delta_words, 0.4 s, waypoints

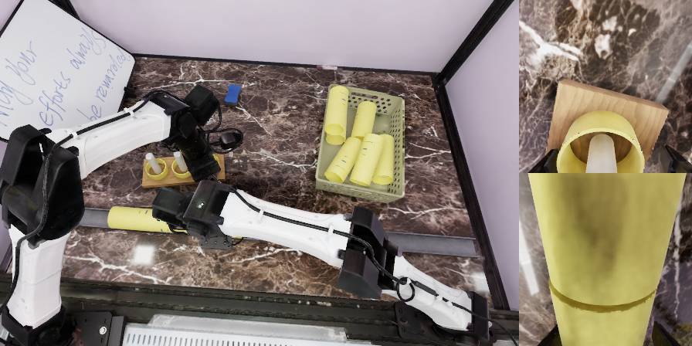R -74 686 214, 2 96 27, 4 -27 96, 64. L -124 694 374, 17 99 5, 41 -3 -91, 72. Camera 724, 2 89 46, 100 -2 0

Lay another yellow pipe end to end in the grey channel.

R right 2 up 45 near 11 cw 3 tipleft 3 open 1 L right 4 up 34 away 4 tipaway 1 tipright 1 open 1
